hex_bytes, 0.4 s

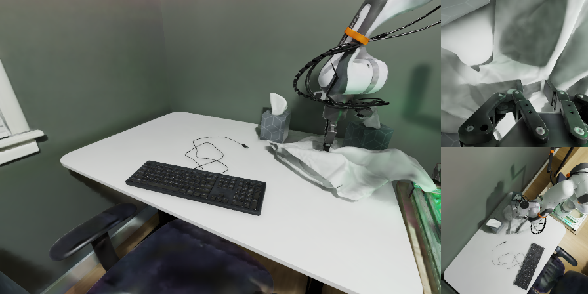R 405 359 739, -1 100 1, -40 1 -92, 39. Camera 429, 0 44 90, 100 1 0

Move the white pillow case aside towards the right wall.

8027FE7F67FF8097FAFEC
